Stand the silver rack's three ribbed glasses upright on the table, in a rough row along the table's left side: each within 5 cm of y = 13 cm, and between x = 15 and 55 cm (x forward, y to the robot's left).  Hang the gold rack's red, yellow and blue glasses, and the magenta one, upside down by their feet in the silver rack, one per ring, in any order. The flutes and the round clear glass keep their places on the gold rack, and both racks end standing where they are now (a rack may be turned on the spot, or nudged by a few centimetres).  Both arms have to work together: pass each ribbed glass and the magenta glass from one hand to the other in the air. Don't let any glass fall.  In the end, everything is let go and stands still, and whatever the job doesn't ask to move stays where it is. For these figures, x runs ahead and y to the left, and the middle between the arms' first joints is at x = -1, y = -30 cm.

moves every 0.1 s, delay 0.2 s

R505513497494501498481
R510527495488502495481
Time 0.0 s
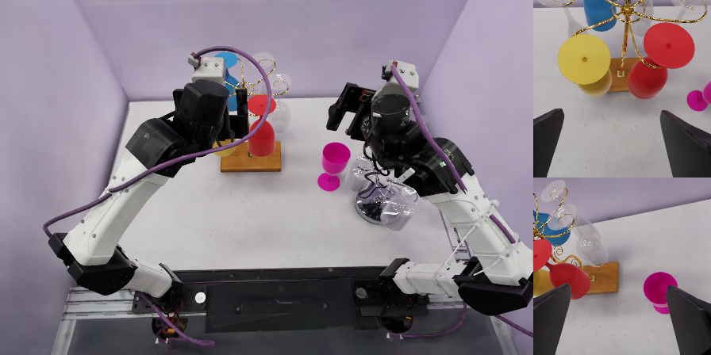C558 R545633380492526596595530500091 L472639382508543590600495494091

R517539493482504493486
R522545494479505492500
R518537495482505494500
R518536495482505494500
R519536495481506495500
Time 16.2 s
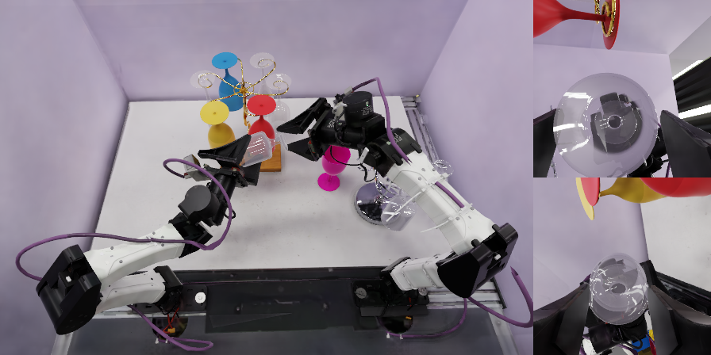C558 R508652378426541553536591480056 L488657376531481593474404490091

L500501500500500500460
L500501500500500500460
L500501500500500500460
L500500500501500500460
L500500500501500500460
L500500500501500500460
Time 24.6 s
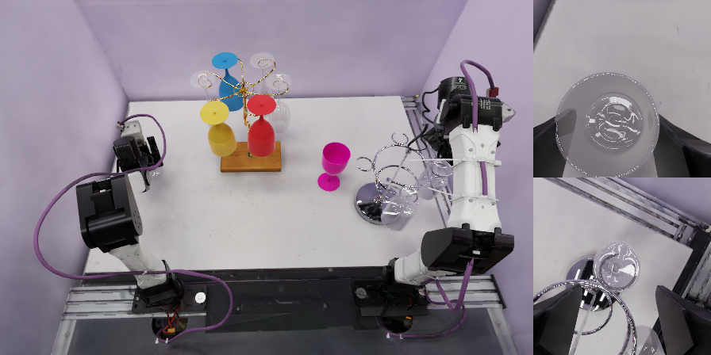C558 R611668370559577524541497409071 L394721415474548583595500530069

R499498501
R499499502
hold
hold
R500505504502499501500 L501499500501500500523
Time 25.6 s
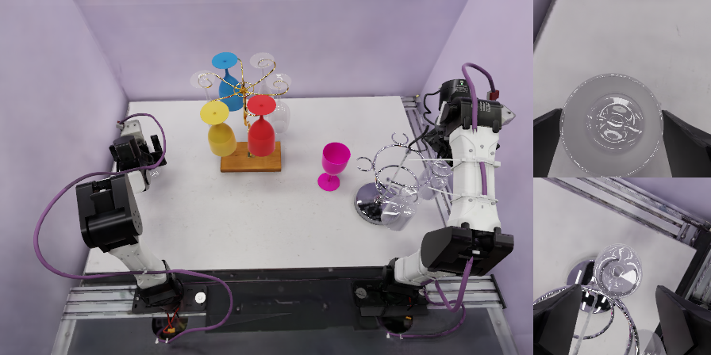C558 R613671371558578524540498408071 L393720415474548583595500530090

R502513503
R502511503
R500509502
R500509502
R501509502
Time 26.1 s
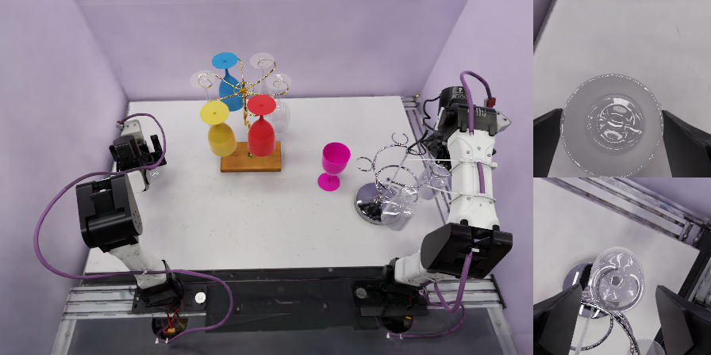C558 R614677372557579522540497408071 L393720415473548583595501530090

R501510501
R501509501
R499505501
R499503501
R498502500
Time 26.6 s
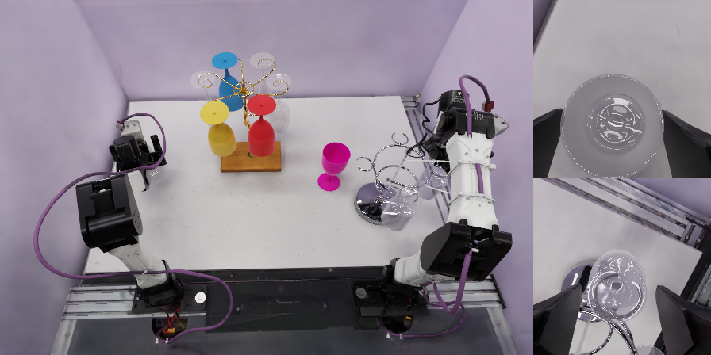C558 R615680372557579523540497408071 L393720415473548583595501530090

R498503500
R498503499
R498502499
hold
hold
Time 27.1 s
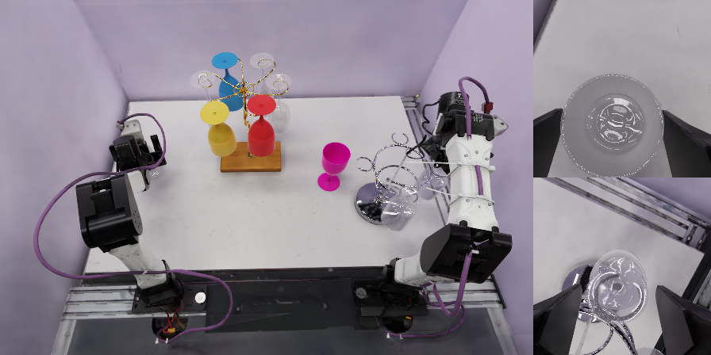C558 R615680372557579524541498409071 L393720415473548583595501530090

hold
hold
hold
hold
R500501500499500500460 L502496492499500499500
R500501500499500500460 L504491484497500499500
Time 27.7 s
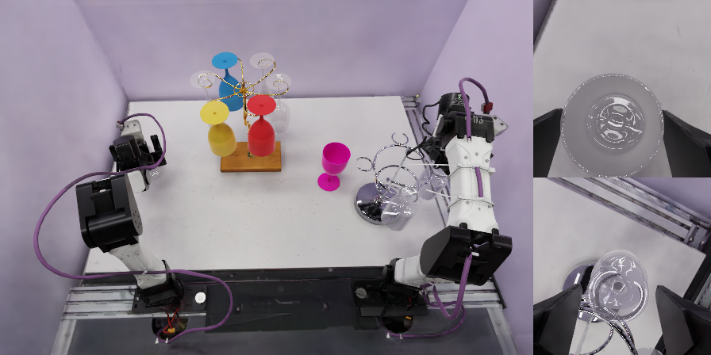C558 R614680372557578525542499409071 L393720415473549583595501530090

R500501500499500499460 L505487481497500499500
R501500500499500499460 L506487481497501499500
R503491500502500497460 L506491482497500498500
R506482501505500495460 L507495481496500497500
R506481500505499496490 L510495478497499495500
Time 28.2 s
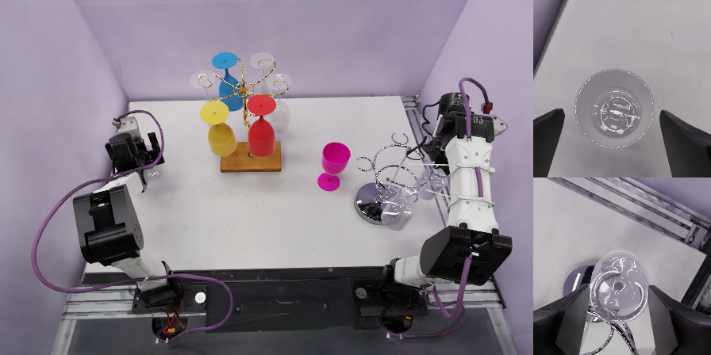C558 R614680372557578525542499409056 L395712411473547584595501530090

R506480499506499498490 L513493476499498493500
R510482499505499498490 L520493475502497490500
R513484499505500499490 L524494475504497487500
R514487501504499499490 L532496478505497484500
R515489503503498499490 L539496481507498482500
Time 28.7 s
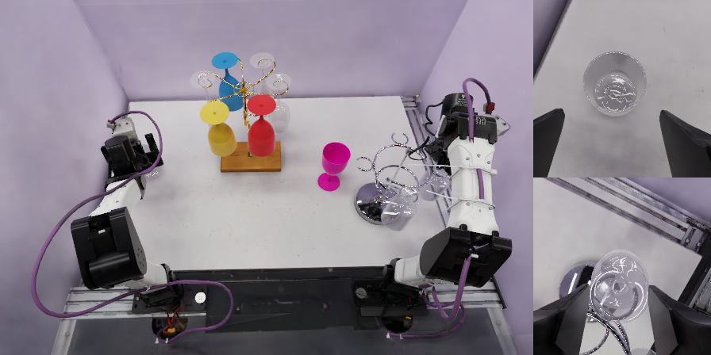C558 R616680371556579525543499410056 L398705403473546585595496532090

R519491502502498500490 L545496485508499480500
R521493504502497501490 L547497486508499479500
R517493506503497500490 L534501491505498483500
R516491511504498499490 L534501492505499483500
R515488516507499498490 L535501492505499483500
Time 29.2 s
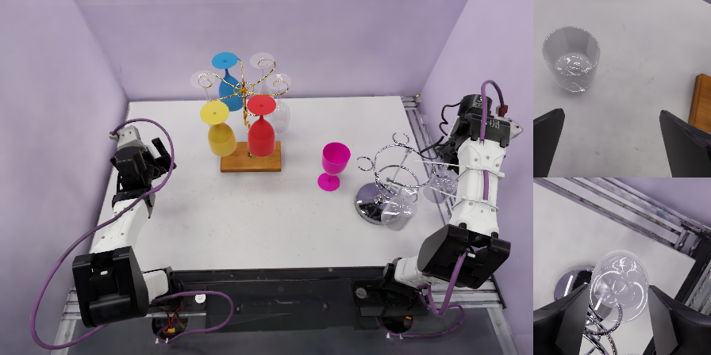C558 R622680369555580524542498409056 L413699396481539590592476530090

R512487516508500498490 L528504493504499486500
R513484528511502498490 L532498494506500484500
R512481539515503497490 L532496494507500483500
R507479552519502499490 L536495494508500482500
R501479559522502502490 L537493495508501482500
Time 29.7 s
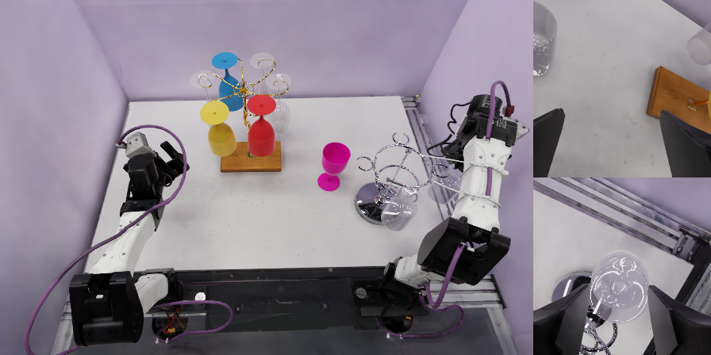C558 R626681372554581525542500409056 L426698393489535593587457526090

R494478560523500503490 L530491497508500484500
R488475562524498505490 L527492497507500484500
R485473561525497507490 L528493495507500484500
R485472557525496507490 L527493495507501484500
R482468557525495508490 L527492495507501484500
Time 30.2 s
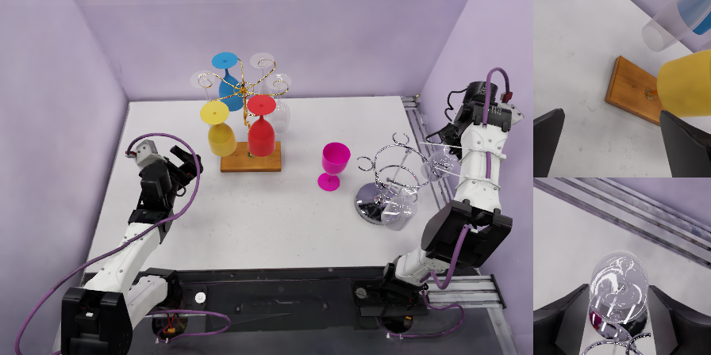C558 R624680388549579537542516410056 L439694389498527596579441518090

R479465556526494509490 L527491495507501483500
R479464554524494508490 L525491495506501485500
R475462552524492509490 L527489493507502483500
R470461549524491510490 L528488492507502482500
R473463542521492509490 L523491494506501485500
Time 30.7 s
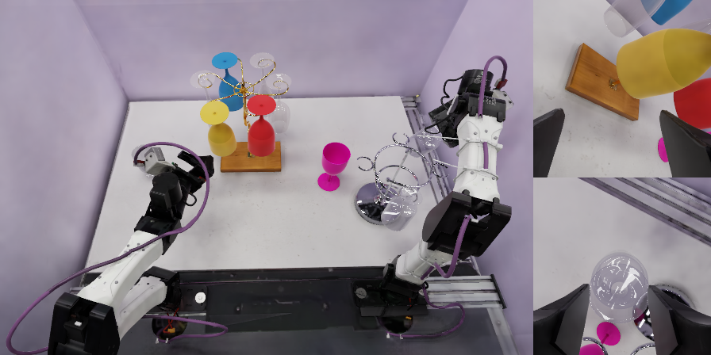C558 R618676401540576552544534417056 L449691386506520598569429510090

R467461537521491509490 L526490492505502483500
R462459533520490510490 L527488491506502482500
R468463528518492508490 L521491493504502485500
R463461522518491509490 L520490492504502485500
R459460517518491510490 L518489493504502485500
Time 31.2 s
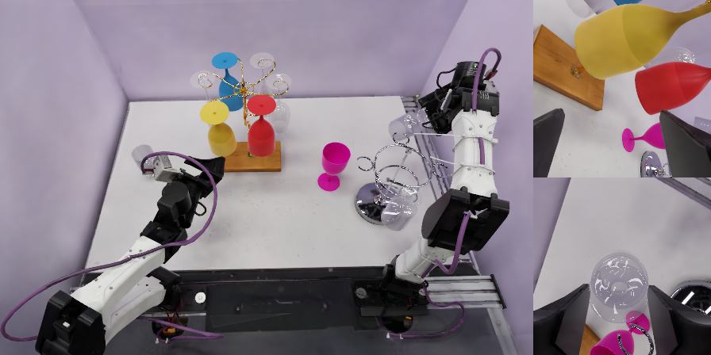C558 R608672410526573564546548426056 L460687382514511598556417501090

R457459513517490510490 L519490492504502485500
R451457506518489511490 L522491489503504485500
R449456499518489511490 L520491490503503485500
R447457494517489511490 L520490489503503485500
R458463496515491509490 L515494493502502488500
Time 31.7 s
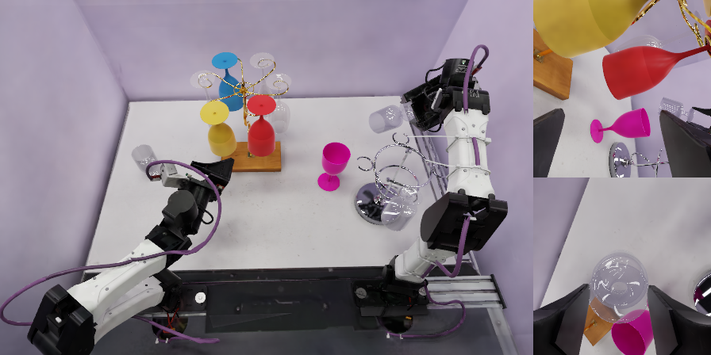C558 R595668412512570570548558434056 L468683378520503598542410494090

R458467495514491510490 L514493493502502488500
R458471493513490511490 L515494492501502488500
R452471488514489512490 L519493488501504486500
R459469491514490510490 L516496491501503489500
R459467489515490511490 L515496491500503489500
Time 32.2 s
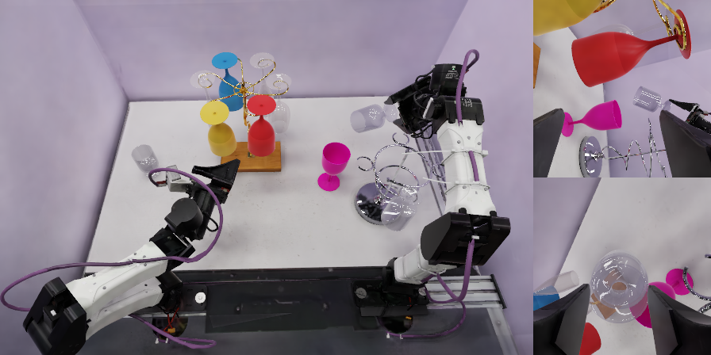C558 R581664407499566575548566442056 L474678373525496597528405488090

R459467488515490511490 L515497491500503489500
R453471484514488513490 L519496487500505488500
R460472487513489511490 L515499491499504491500
R460470486513489512490 L515499490499504491500
R460470484513489513490 L516499489499504491500
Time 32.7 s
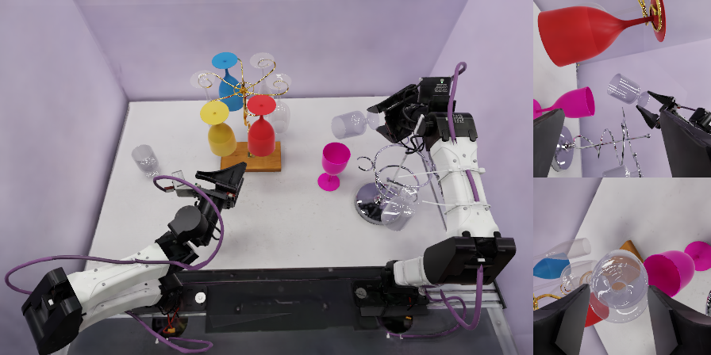C558 R568663400484562577548573451056 L480674368530489595514402485090

R455473479513487514490 L521498485499506490500
R461473483512489512490 L517502489498505492500
R462471482513489513490 L516501489498504492500
R462472481513489514490 L516499488498505491500
R458475475512487515490 L520498484498506491500
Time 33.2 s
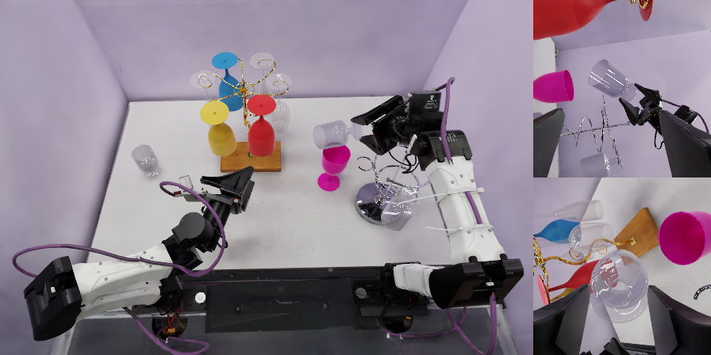C558 R556661391470557577546579459056 L486671364534486593502401484090

R464474480511488513490 L516500488499505493500
R465472479511488514490 L516499488499505492500
R465475477511488515490 L517497487498505491500
R462480472510486516490 L520496484498506491500
R469478477510488514490 L516497487498505493500
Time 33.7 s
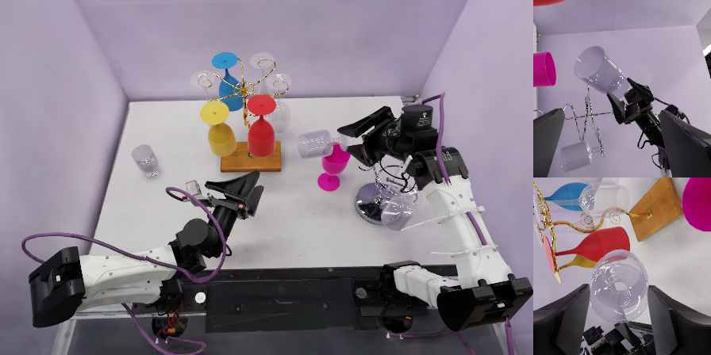C558 R545661382457550575542585467056 L491669359538482591491402485090

R473474481510489514490 L513495491499504493500
R476474484510491513490 L511494492499503493500
R476477483509490513490 L512493491499504493500
R477478482508490512490 L512493491499504494500
R480476486508492512490 L511494493499503495500
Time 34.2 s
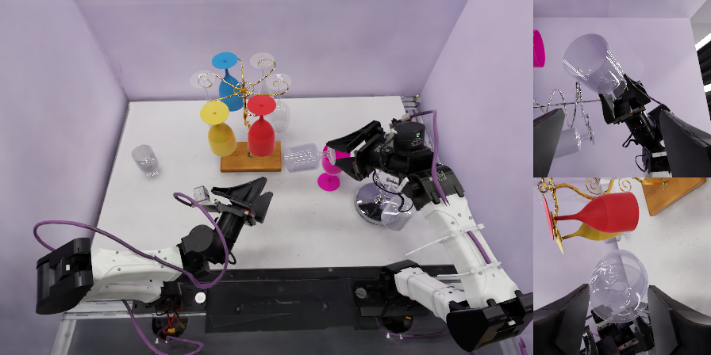C558 R537663373445544571537589473056 L496669354542481589484402487090

R483475491508493510490 L510495496499503496500
R485476492508494510490 L510495496499502496500
R486476492508494510490 L509494496499502496500
R486477491508494510490 L510493495500503496500
R485476490508493510490 L510492495500503496500
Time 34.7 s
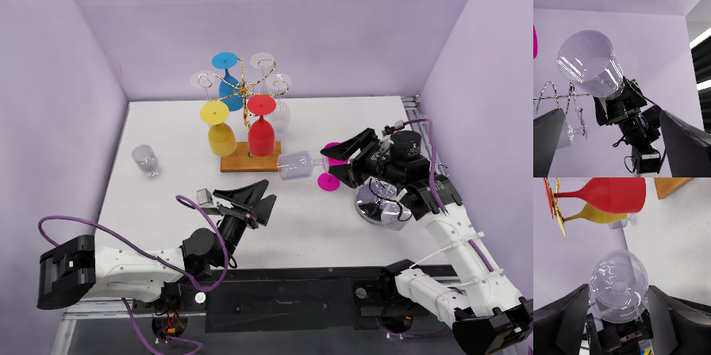C558 R533664368439540568533591475056 L498668352543481588480403488090

R485475490508493510490 L511492495500503496500
R487475492507494509490 L511493496500503496500
R489476494507494508490 L510495497500502497500
R491476496507495508490 L508496498500502498500
R491476497507496507490 L508496498
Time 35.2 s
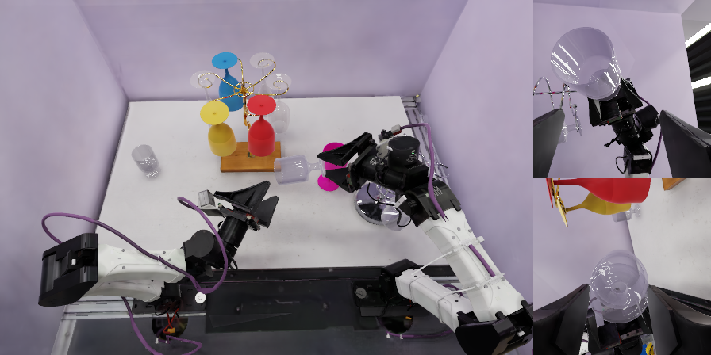C558 R531664366436538567531592477056 L499667351543479588477403488090

R492476498507496507490 L508496498
R492477498507496507490 L508496498
R493478498507497506490 L507497498
R495481498506497505490 L505498499
R497487499504498503490 L503499499
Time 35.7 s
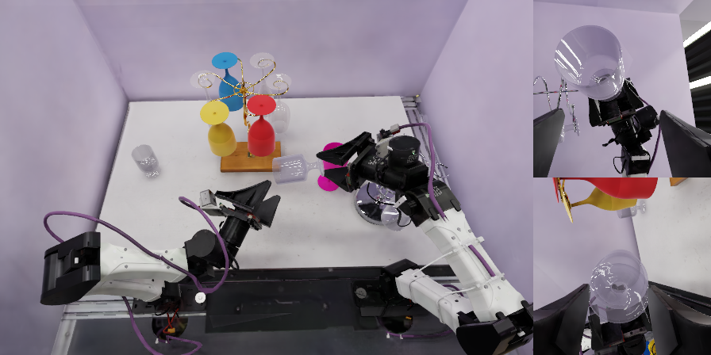C558 R530662366433535566528593479056 L500666351543479588476404489090

R499492500503499502490 L502499499
R500496501
R501498502
R501500501
hold
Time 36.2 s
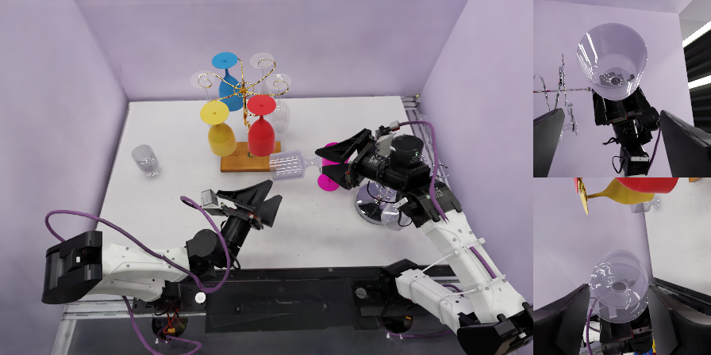C558 R529658365430529565525596484056 L500666351544479587475404489090

R502501501
hold
hold
L505499508500502500500
L510497517500505500500
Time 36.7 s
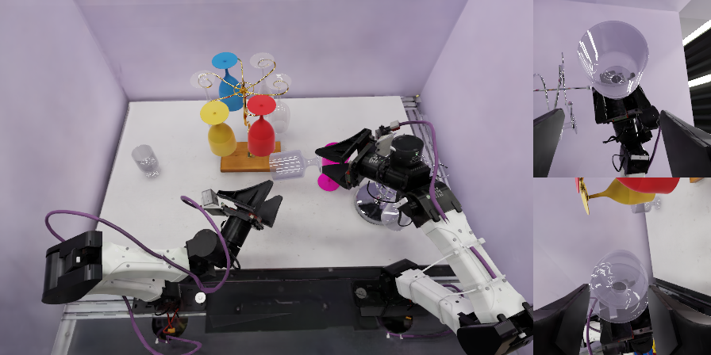C558 R529657365430529565525596484056 L501666350544478587475404489090

L513495525500504500500
L511496529500501501500
L510499520
L509500516
L506500515
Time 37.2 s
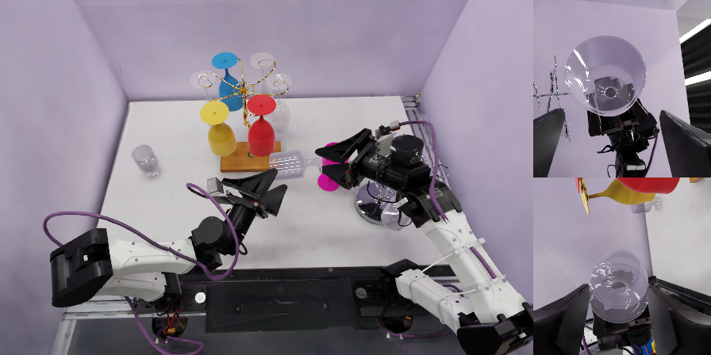C558 R529657365430529565525596484056 L505663358546477586473404489090

L505499516499499501500
L503501514
L502502513
L501502513
L501502514
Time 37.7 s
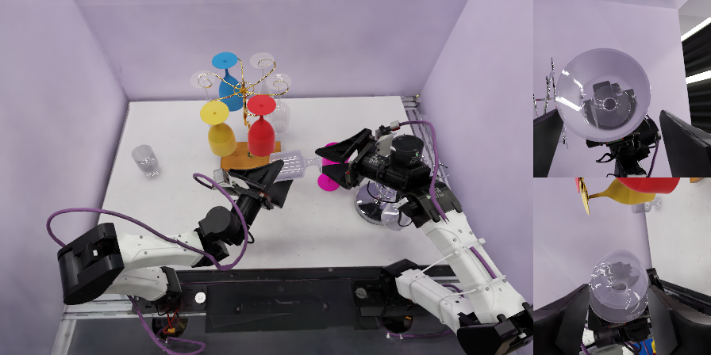C558 R529657365430529565525596484056 L507661361547477585473404489090

L501501514
L500502512
L499503510
L498504507
L497504506
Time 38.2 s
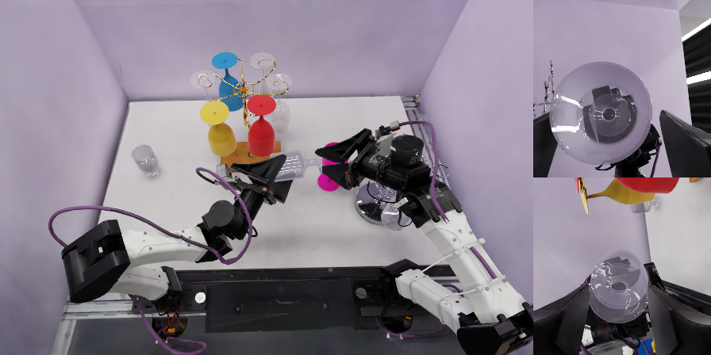C558 R529658365430529565525596484056 L509661364548477585473404489090

L497503506
L496503506
L497503506
L497502504
L499501502
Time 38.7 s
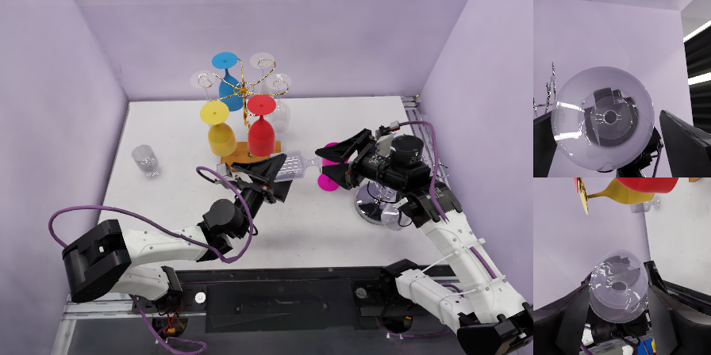C558 R529658365430529565525595484056 L508661365547478585474404489090

hold
hold
hold
L500500500500499499460
L500500500500499499460
L499499500500499499460
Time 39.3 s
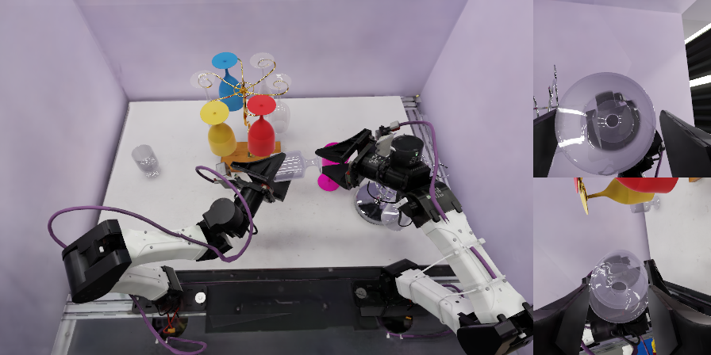C558 R529658365430529565525595484056 L508662366547478586474404490079

L498497500501499499460
L498497499501499499460
L498497499501499499460
L498497500
L498497500
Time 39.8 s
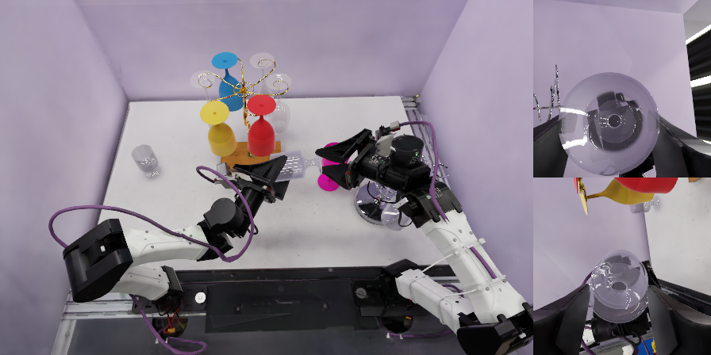C558 R529658365430529565525595484056 L508662366547479586474404490068

L498497500
L499498499
L499497500
L498498500
L498498500
L498498500
hold
L498499501
hold
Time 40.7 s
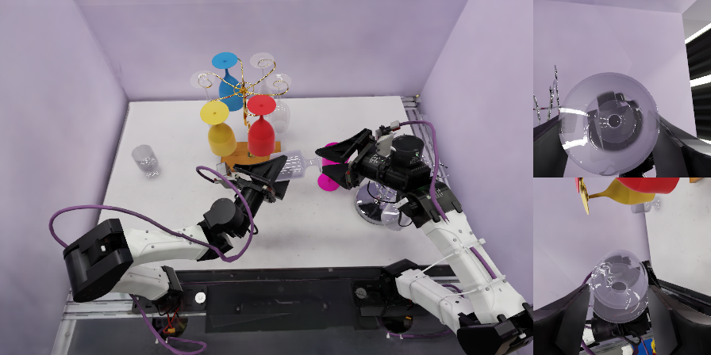C558 R529657365430529565525596484056 L508662366547478586474404489068

hold
R499501500499500500517
R499501500499500500517
R500500500499500500516
L501499498
L503500497
R499503500 L503501497
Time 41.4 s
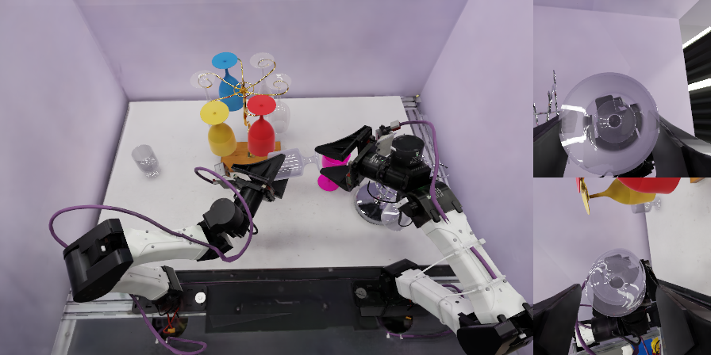C558 R529657365430528566525596485072 L507662367544478587474404489068

R499504500 L502501498
R504505494498497497500 L496505497499503501490
R509507489497494496500 L491510495499504502490
R518509488499494491500 L483520497499504508490
R523510489501495488500 L476527501499502513490
R522510488502494485500 L471530508499499518490
R518510487503493485500 L470534511499498522490
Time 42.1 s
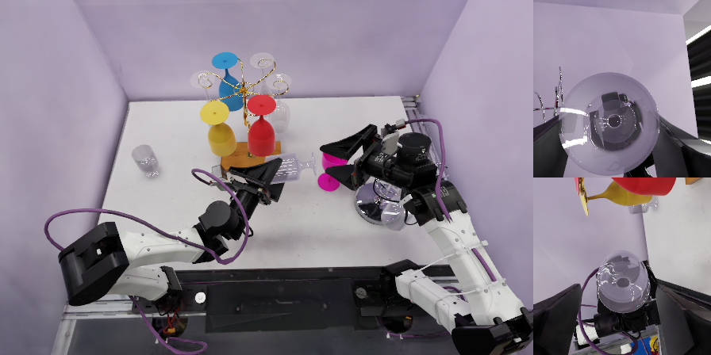C558 R533657365431531566527595484072 L504665366546479586476403489068

R513510487502493486500 L476533510499498521490
R511512487502493486500 L475535511498497523490
R512512488501493485500 L474538511498497524490
R511510489501493487500 L478533509497498521490
R512510490502493487500 L474534509497497522490
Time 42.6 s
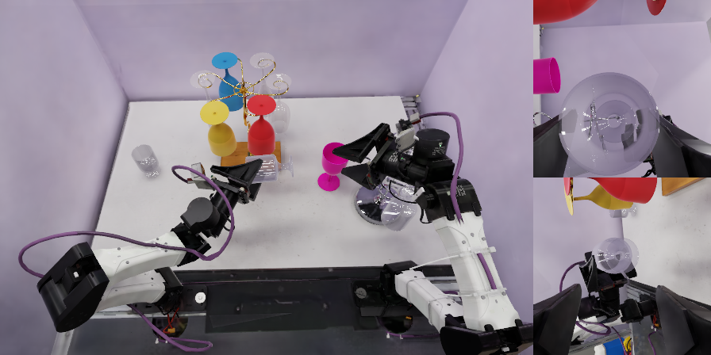C558 R540656363435537566541591491072 L491672370544487589495401488068

R512513490501493486500 L474535509497497523490
R510513490500493488500 L477532507497498521490
R510510489501493487500 L473533508496497522490
R512510489501493486500 L471533507496497523490
R510509489501493488500 L475529505496498520490
